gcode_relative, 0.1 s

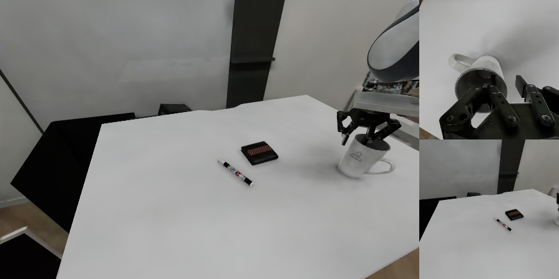R 497 -171 112, -6 -4 -100, 79 61 -7, 40. Camera 284 389 427, 73 -30 -61, -37 -93 2

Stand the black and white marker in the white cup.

G91 G1 X0.0 Y0.0 Z0.0 A0.0 B0.0 C0.0 S40.5
